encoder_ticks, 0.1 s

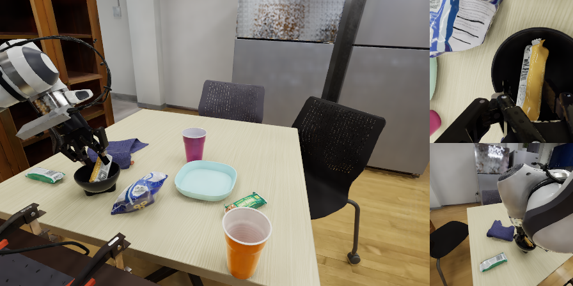R joints 65 40 -34 -133 -9 156 21, 445 152 82, 9 -43 -90, -34 83 -44, 43. Camera 6 -339 436, 86 28 -43, 32 -95 4
2786,2500,1663,534,1950,3823,2284,43

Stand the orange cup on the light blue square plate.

2834,2434,1623,517,1934,3762,2285,44
